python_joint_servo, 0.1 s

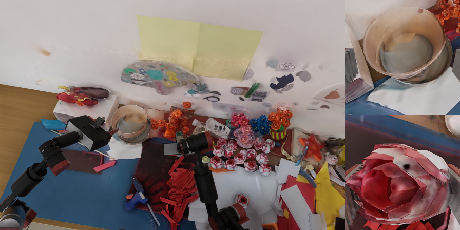R joints 141 -121 -99 -66 -19 104 13, 446 -40 137, 30 3 -95, 14 -99 1, 51. L joints -108 -65 124 -130 -24 79 -17, 497 253 219, 61 -43 -67, -57 -82 1, 70. Camera 33 -25 1258, 46 2 -89, 8 -100 2
right.servo_j([2.453, -2.112, -1.729, -1.152, -0.327, 1.819, 0.219])
right.gripper.move(0.051)
left.servo_j([-1.880, -1.134, 2.173, -2.272, -0.410, 1.374, -0.289])
left.gripper.move(0.070)

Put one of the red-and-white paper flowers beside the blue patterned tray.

right.servo_j([2.574, -2.176, -1.707, -0.898, -0.300, 1.696, 0.240])
right.gripper.move(0.050)
